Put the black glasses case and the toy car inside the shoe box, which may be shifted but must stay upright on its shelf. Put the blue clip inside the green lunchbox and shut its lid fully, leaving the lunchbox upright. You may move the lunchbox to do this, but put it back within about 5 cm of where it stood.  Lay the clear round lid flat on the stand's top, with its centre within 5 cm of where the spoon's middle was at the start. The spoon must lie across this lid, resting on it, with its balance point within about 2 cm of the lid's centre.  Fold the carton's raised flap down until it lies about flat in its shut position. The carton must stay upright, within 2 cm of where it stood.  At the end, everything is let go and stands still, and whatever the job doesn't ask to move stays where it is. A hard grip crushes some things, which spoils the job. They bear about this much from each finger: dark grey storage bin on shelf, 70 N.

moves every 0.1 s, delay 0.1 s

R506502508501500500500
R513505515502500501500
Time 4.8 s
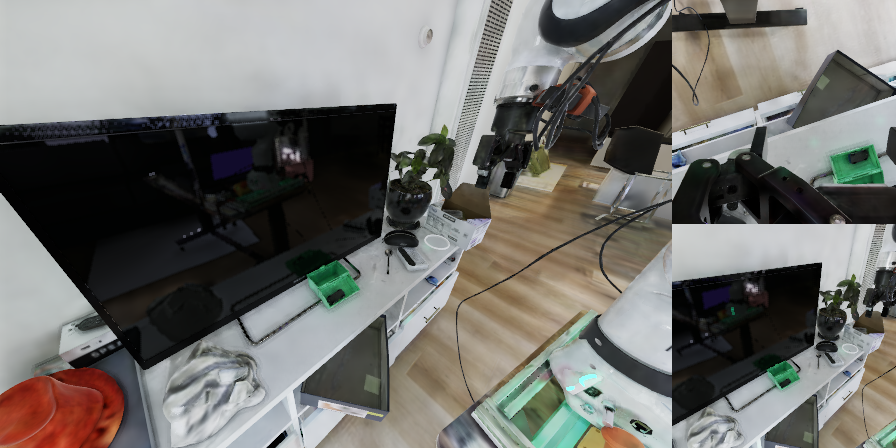C532 R589549364493597478409484461087e651468275

R522508526504500501500
R529512534505500502500
R532513537505500502500
R533514537505500502500
R533514538505500501500
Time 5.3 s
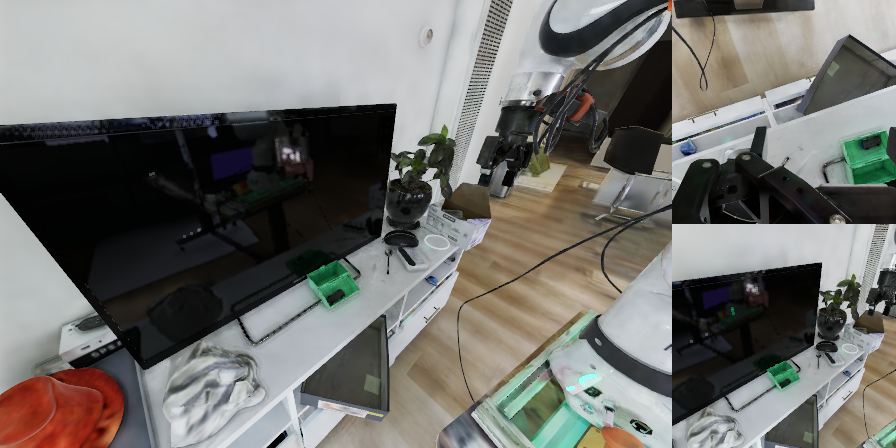C532 R597552375490598483409484462087e651467277

R534514538505500501500
R525511528504499501500
R525511528504499501500
R527510531505499501500
R531511536506499501500
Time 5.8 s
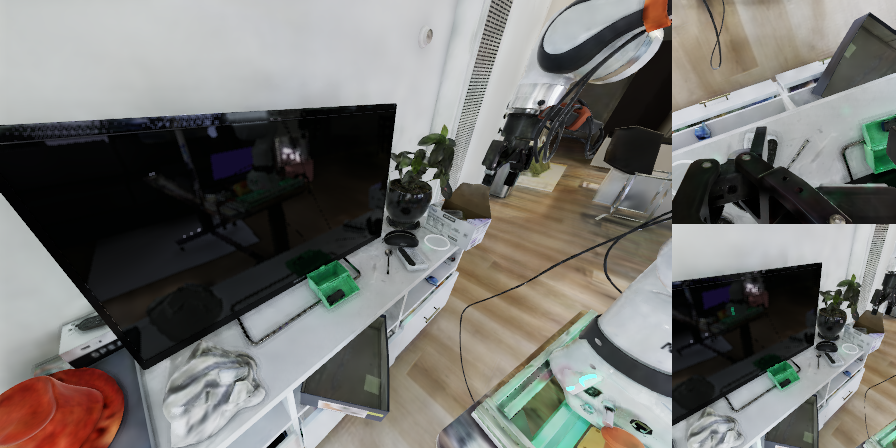C532 R607556386488599488409484462087e649465281

R525509528504499500500
R526509529504499500500
R527508533504499500500
R531508538505499500500
R526506531504499500500
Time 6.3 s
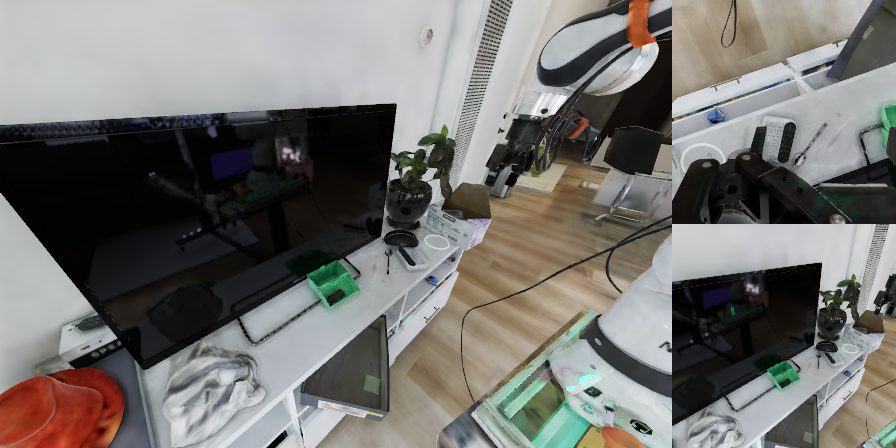C532 R616560396486599494409484462087e648464286

R527507532504499500460
R529508535504499500460
R533509539505499500460
R527506532504499500460
R527507533503499500460
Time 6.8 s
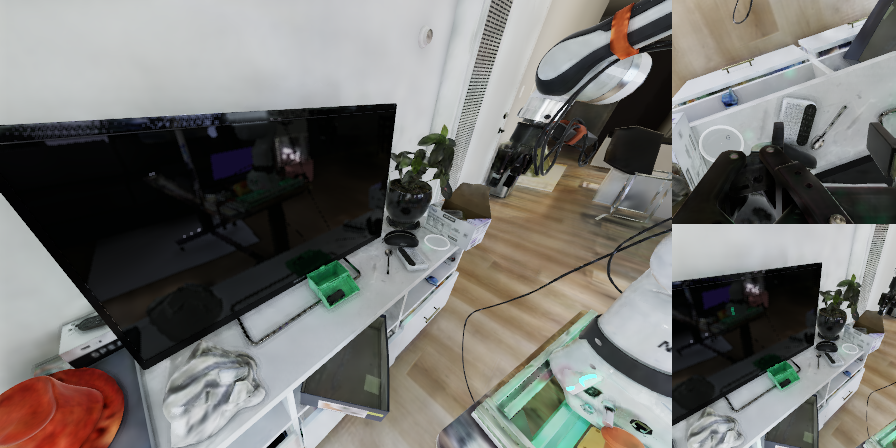C532 R626564408484599499409485462049e647462294

R528507535504499500460
R531509540505499501460
R524507532504499501466
R524508532503500501476
R525508535504500502486
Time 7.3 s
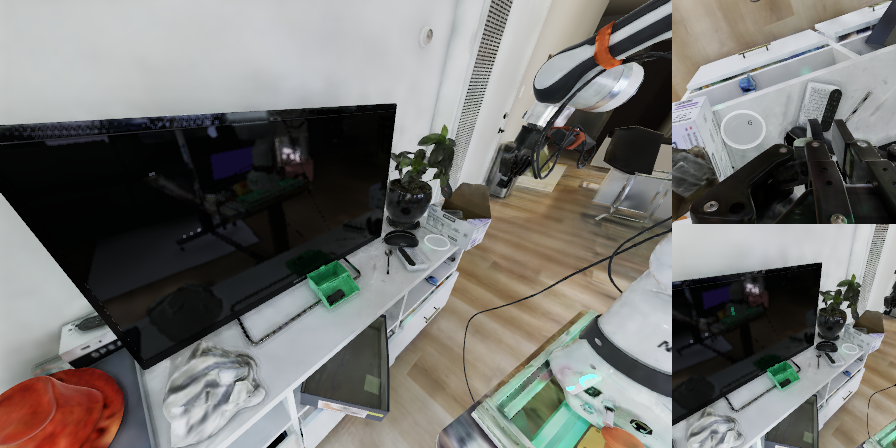C532 R636568418484599504409486461002e645461303

R528508540505500502500
R523506532504499502500
R524507534504499501500
R525508537504499501500
R529509541505500502500
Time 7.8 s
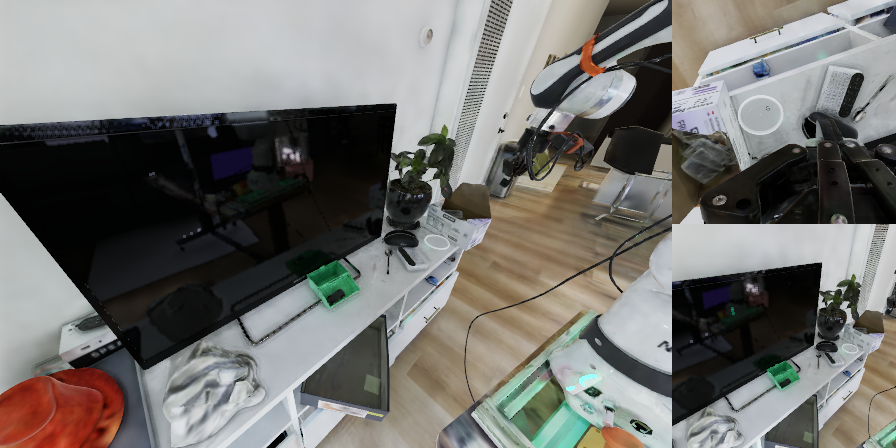C532 R645571428481598509409486462000e643461312

R523508533504500501500
R524509535504499501500
R525509537504499501500
R529509542505499501500
R524507534504499500500
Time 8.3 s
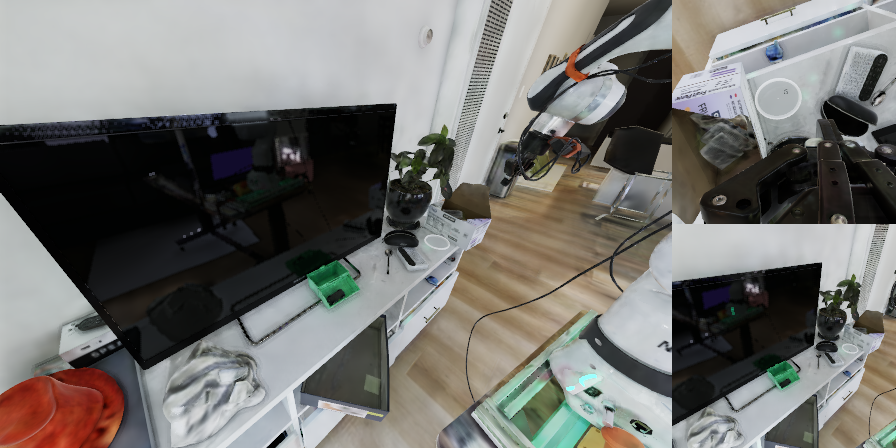C532 R653574438479597514409485462000e640463322

R526509535504499500500
R527509538505499500500
R531510542506500501500
R527508534504500500500
R528509535504499500500
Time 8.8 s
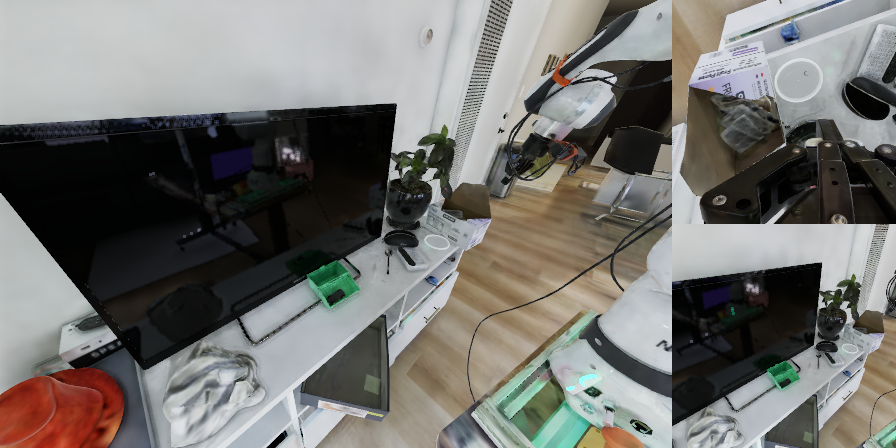C532 R661577449478596519408486462000e637466334

R528509537504499501500
R531510541505499501500
R524508533504499501500
R524509534503498501500
R523509536504498502500
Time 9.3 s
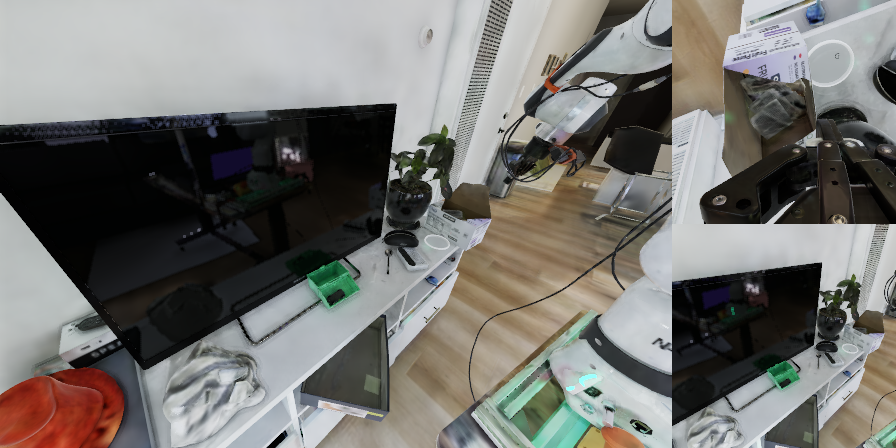C532 R671581459478595524408488463000e636472346

R527509541505498503500
R522507532503498503500
R524509534503498502500
R524509537504499502500
R526510542505499503500
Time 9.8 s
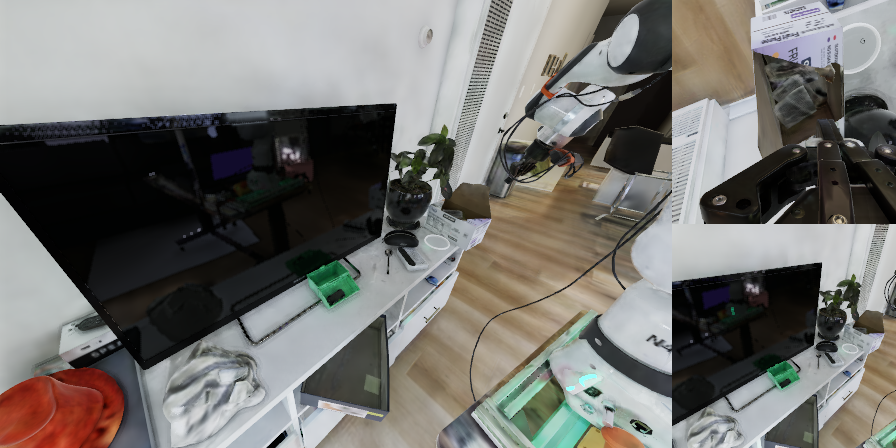C532 R680584470477593528408489463000e639479356

R520508533504498503500
R522510535504498503500
R522511538505498503500
R524513543505498503500
R519511535504498502500
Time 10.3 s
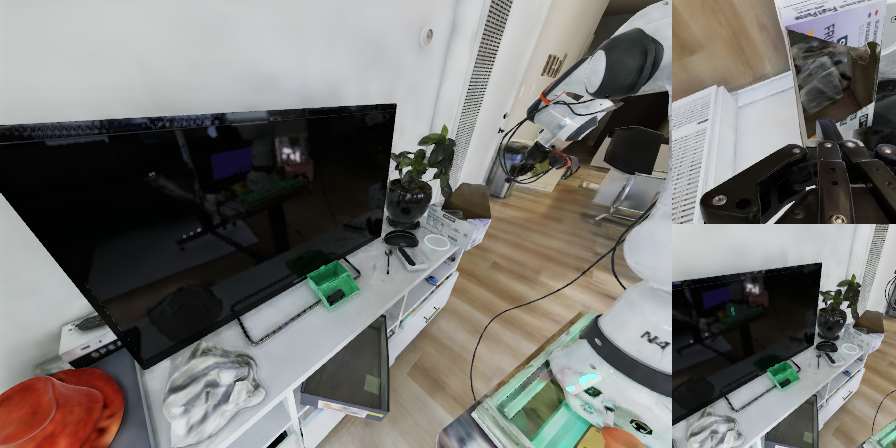C532 R689588481475591533408488463000e643488365

R514516537504498502500
R509521540505498502500
R507525544505498503500
R499531542504498502500
R491535539503498502500
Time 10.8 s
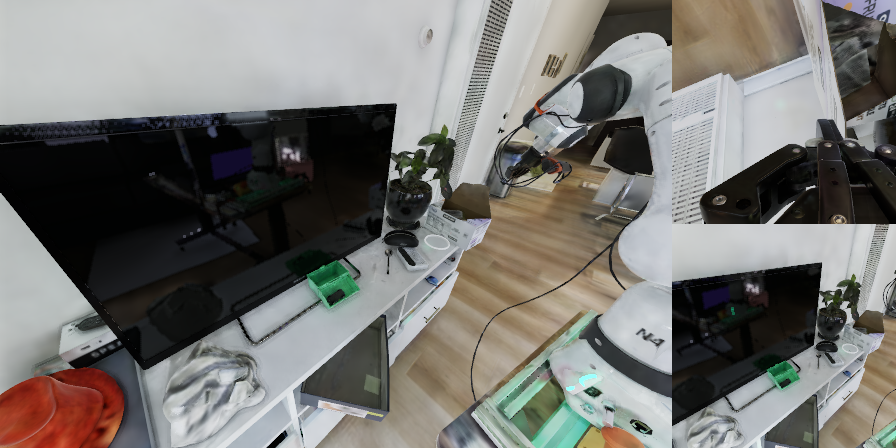C532 R693596492474589537408488463000e647499373

R484536536502498501500
R488525528
R481518518
R473512509
R476505505502502501500
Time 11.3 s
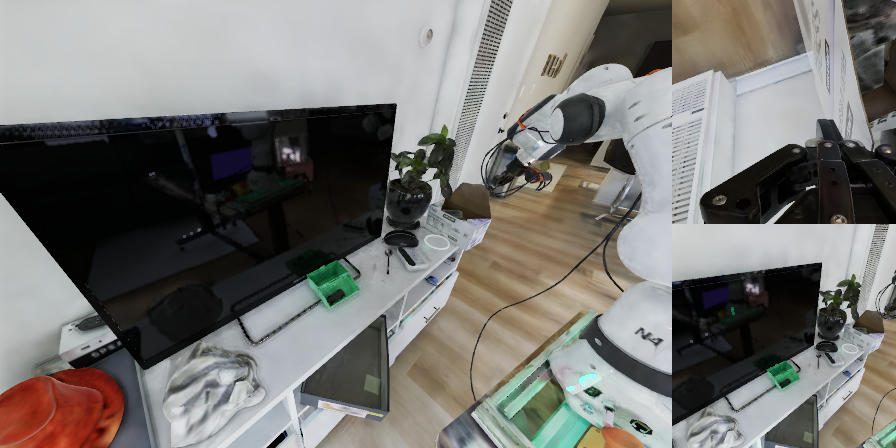C532 R685607500473589536409488460000e647508378

R470502494
R466500483
R471498480
R466500474
R462503470
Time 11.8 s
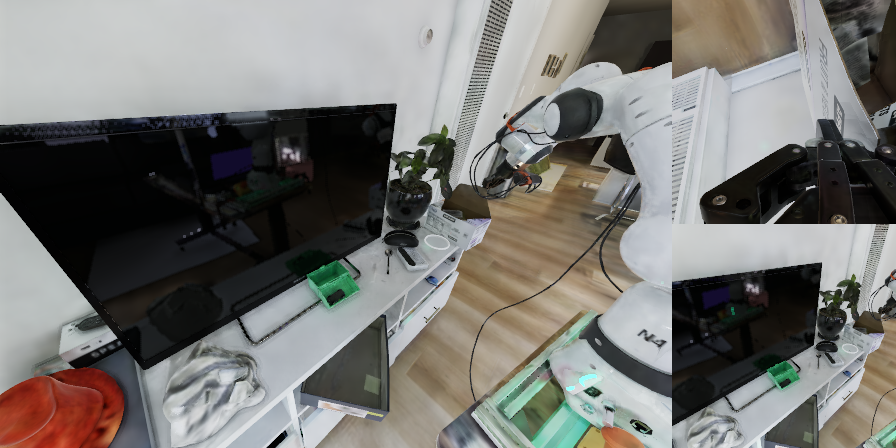C532 R675610498474589537408489461000e642505377

R468503472
R467509471
R467513470
R473510474
R474516475
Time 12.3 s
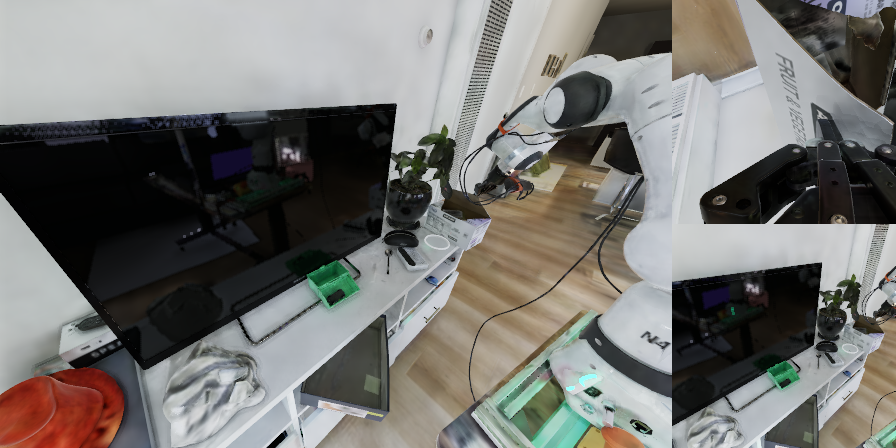C532 R665615492473589537408488462000e638501375

R476518477
R480516480
R484517482
R488515486
R491513489
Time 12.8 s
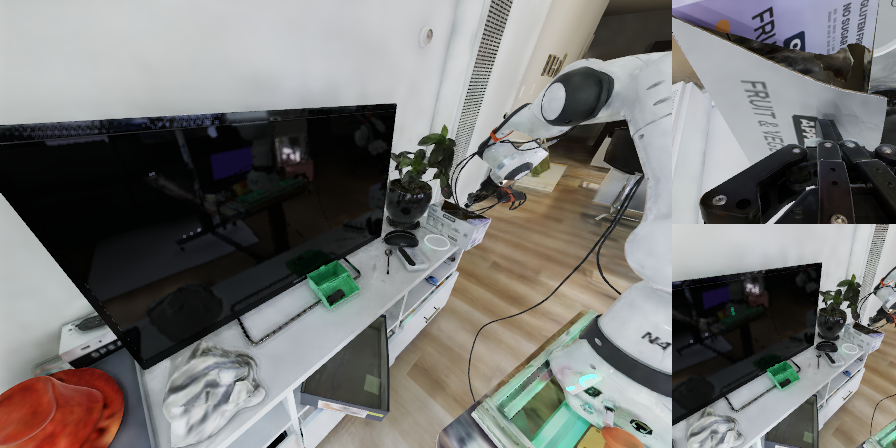C532 R658624486473589537408487462000e636500375

R493512491
R495511494
R497511495
R498510497
R499510497
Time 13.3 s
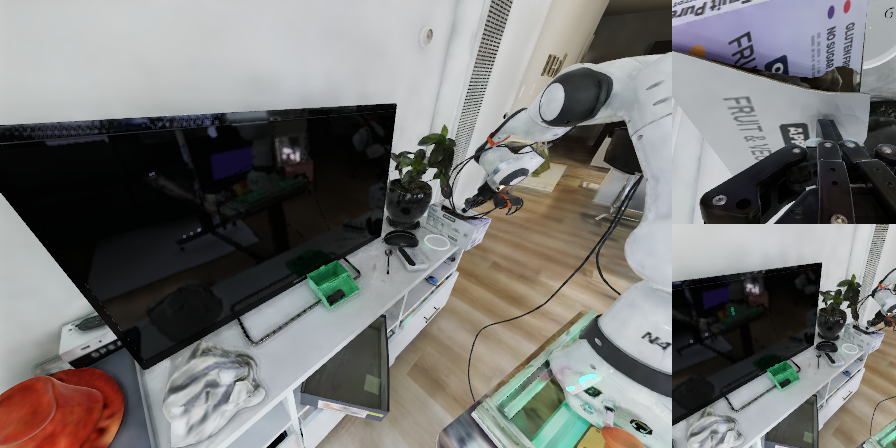C532 R656628484473589537408487462000e635501375

R499510498
R499509498
R500506499
R501503500
hold
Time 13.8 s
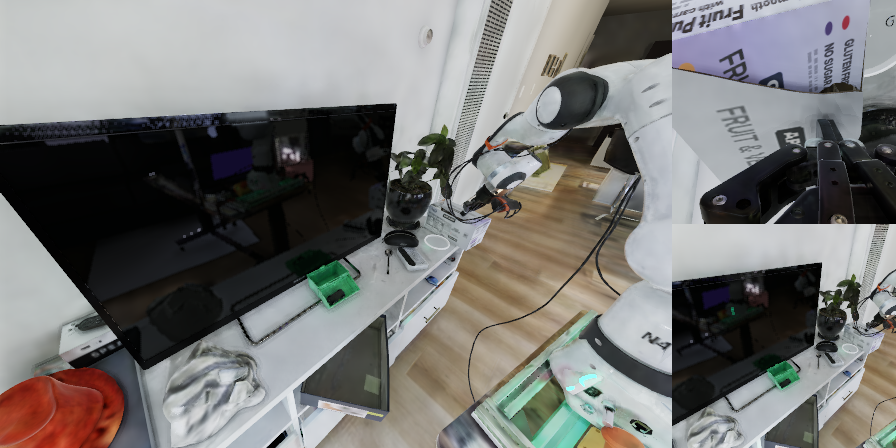C532 R655631483473589536408488462000e635502376

hold
hold
hold
hold
hold
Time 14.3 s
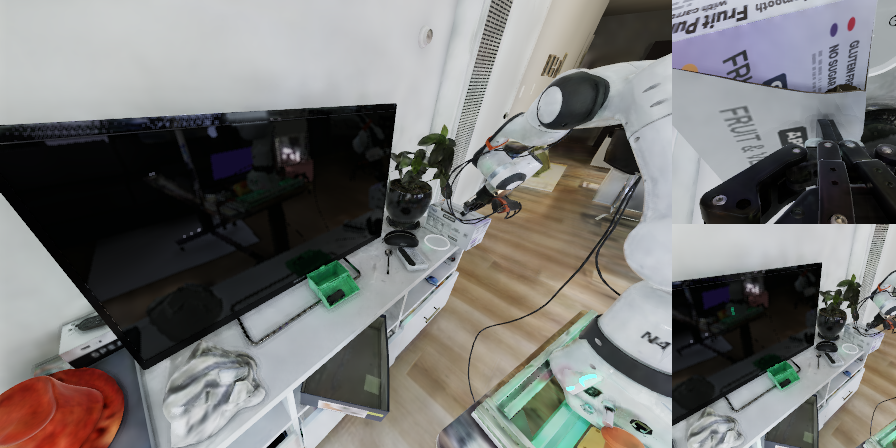C532 R656632484473589538409488461000e636502376

hold
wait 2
R503491494
R506484488
R511476476501499501500
R515471465
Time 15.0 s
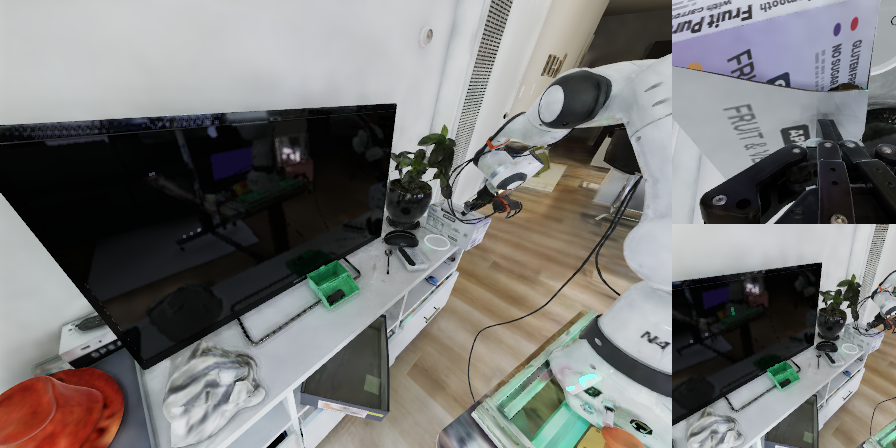C532 R657630483473588538409489461000e637500375

R516470460501499501500
R514477453502498501500
R511484448504497502500
R510491445504497502500
R507501444505497501500
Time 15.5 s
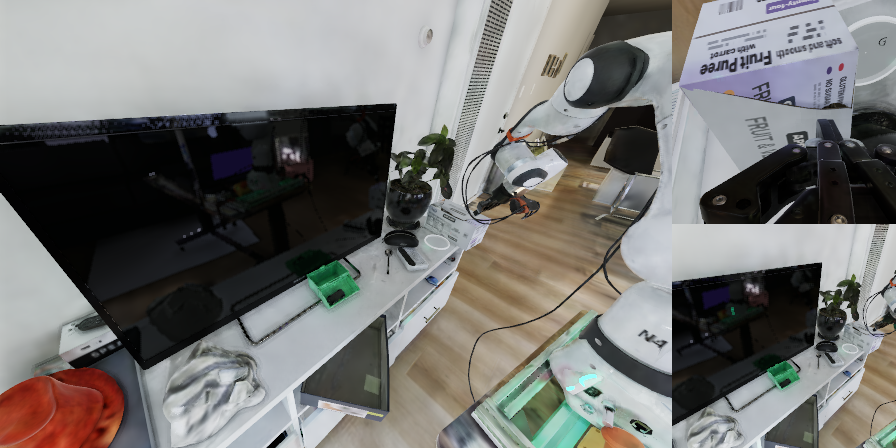C532 R664624469472586542409490459000e640491368

R504508446506496501500
R500512450506496501500
R494521460506496501540
R489527469506496501540
R484532477506496501540
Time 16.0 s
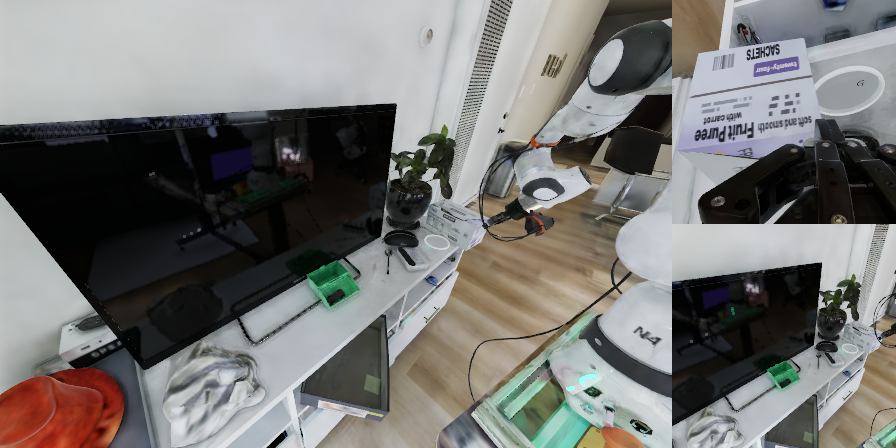C532 R664632452469583547411493455012e644488365

R482537484506496502540
R482542488506496502540
R484545491506496502540
R485546492506496502540
R486546494507496502537
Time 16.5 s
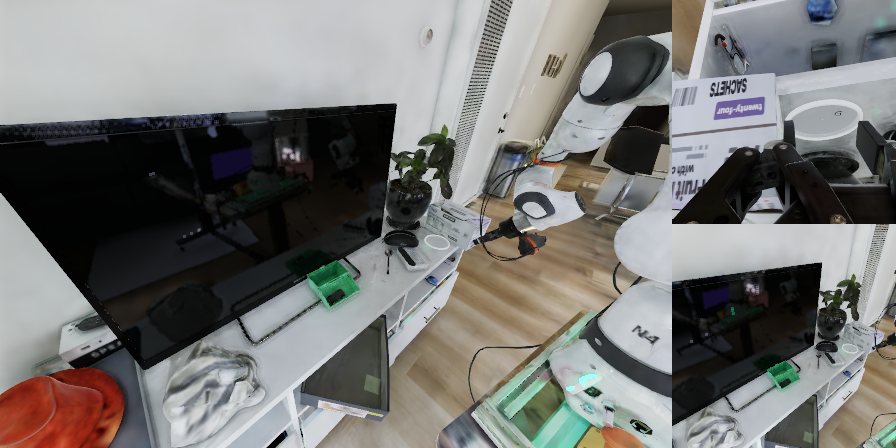C532 R657646445467579551413496450059e646494369

R487546496507497502528
R493532502506498501518
R494534504506498501509e491531519
R493536506507497501500e487535521
R491542505508496501500
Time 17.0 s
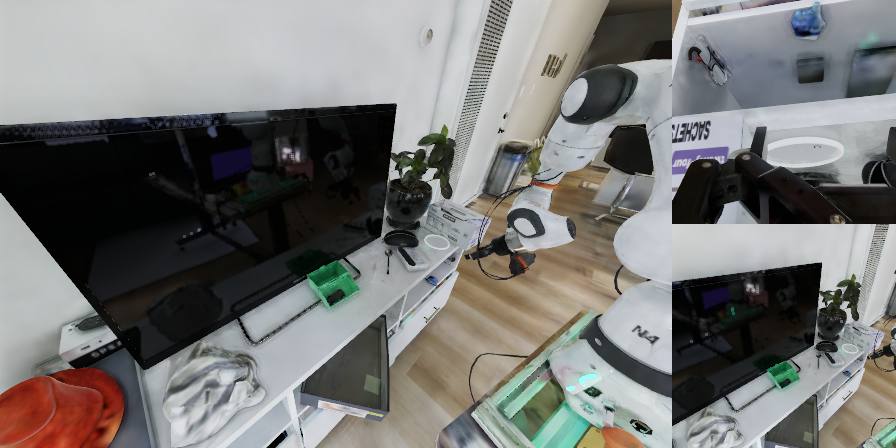C532 R651660441464575555415497447087e646504376

R490549505506497500500
R491553507504498500500e473554524
R493554510503498500500e467557523
R494555513502498499500
R493555516
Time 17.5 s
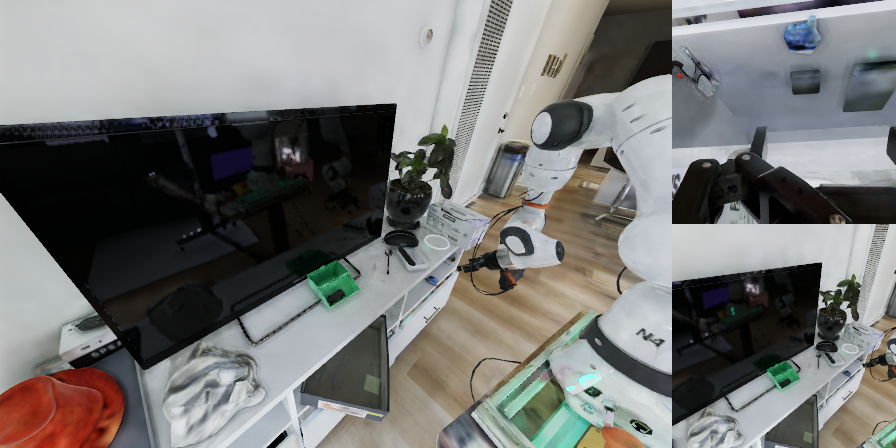C532 R647676440462572558416499446087e640518382

R494555518e467562513
R497551518e466562510
R499547517
R498541516
R498534516e470547500
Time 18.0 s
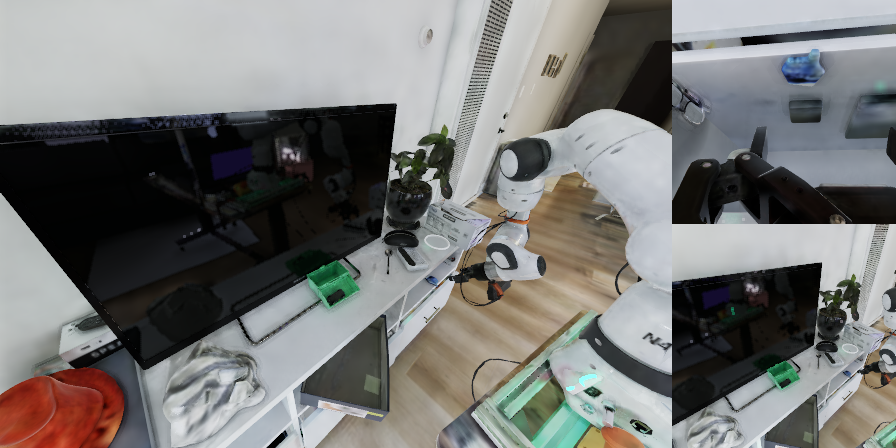C532 R643693443463572558416501445087e631535386

R500527515e469541498
R501519512
R498516510
R498513510e475526495
R499511510e476525495
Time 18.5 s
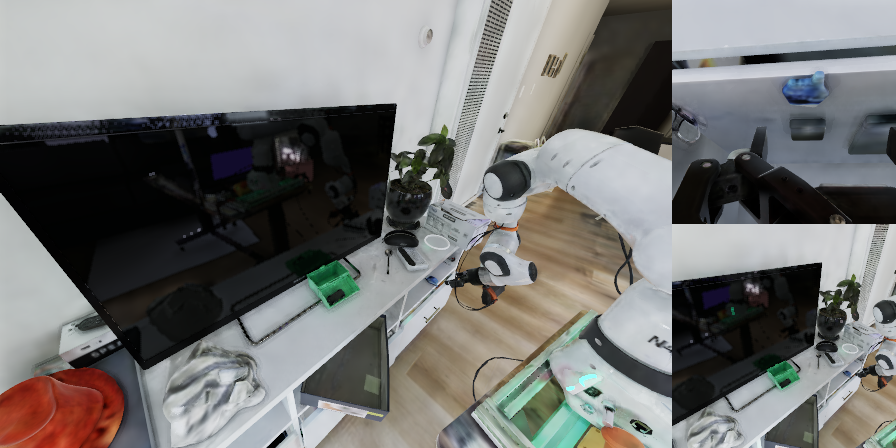C532 R643700446463572559416502446087e625545386

R500511509
R497512508
R497512509
R498509509e485521495
R500507508e486518495
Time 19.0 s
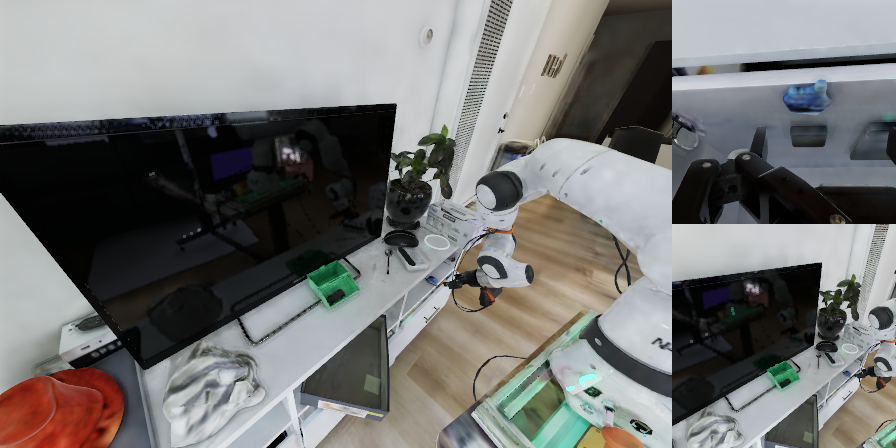C532 R643704446464572559416502446087e621550385

R499504507
R497503506
R497501507
R498500507
R499501505
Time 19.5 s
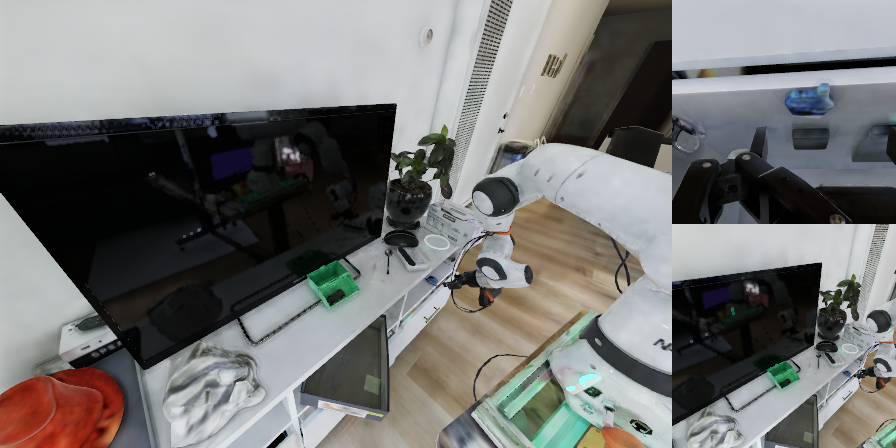C532 R643704448463572559416501446087e619553384

R499502502
R499502500
hold
hold
hold
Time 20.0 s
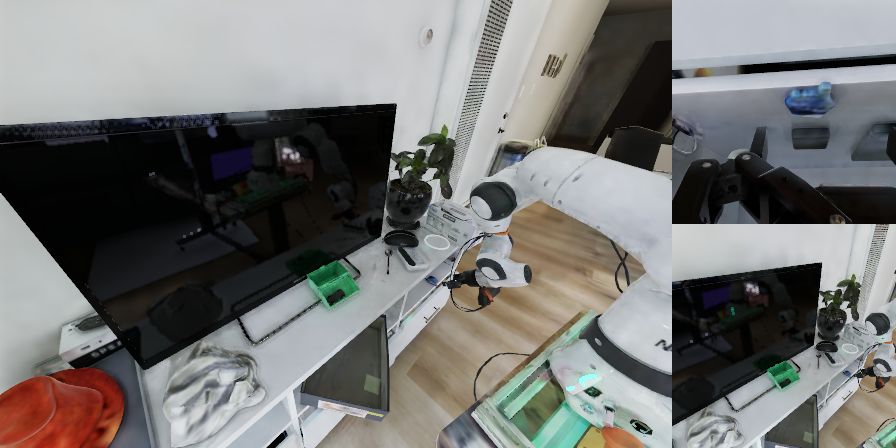C532 R643705448462572558417500445087e618555384

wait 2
R496504507500498500492
R491509515500497500492
R486516524499495500494
R483524529499494499500
R485527527498494499500
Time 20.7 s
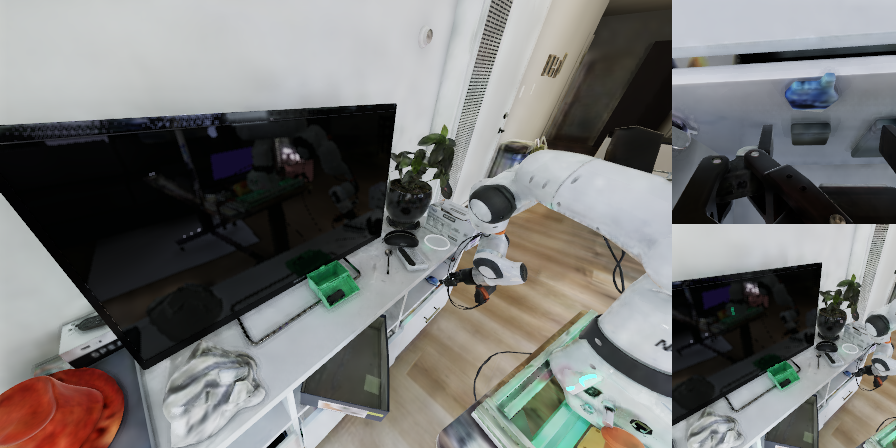C532 R639707454459570558418500442079e618558383

R487528523498495498500
R491528517498497498500
R494526514498498498500e515527495
R496525512e518524495
R497522513
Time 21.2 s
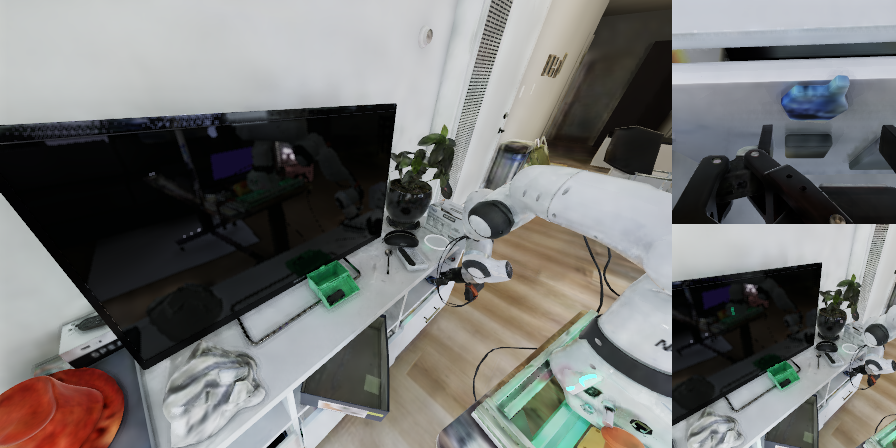C532 R633715460457572555421500439079e619567381

R500515512
R503510508
R504507505
R504505503
R504503502
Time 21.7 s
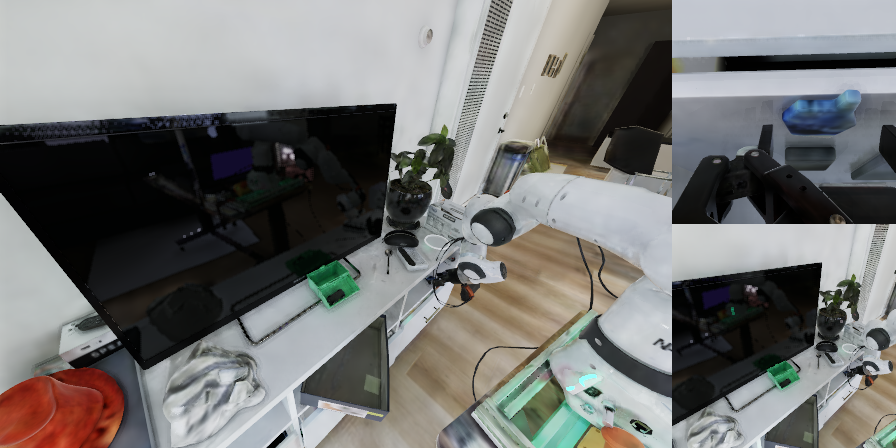C532 R633718463457571555421500438079e622571380

R504503502
R503502502500501499460
R502501501500501500460
R501501500500500500460
R500501499500500500460
